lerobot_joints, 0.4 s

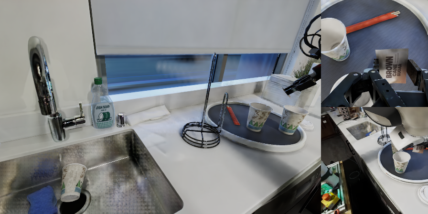R joints -12 6 -27 -117 53 123 77, 559 -271 190, 53 38 -76, 57 -82 -1, 44. Camera 146 547 392, 84 -36 -41, -37 -93 5
{"j1.pos": -11.7, "j2.pos": 6.2, "j3.pos": -27.1, "j4.pos": -117.3, "j5.pos": 52.7, "j6.pos": 123.3, "j7.pos": 76.5, "grip.pos": 51}

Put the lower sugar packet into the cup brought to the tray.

{"j1.pos": -11.9, "j2.pos": -13.4, "j3.pos": -26.9, "j4.pos": -138.7, "j5.pos": 68.9, "j6.pos": 134.3, "j7.pos": 68.7, "grip.pos": 5}
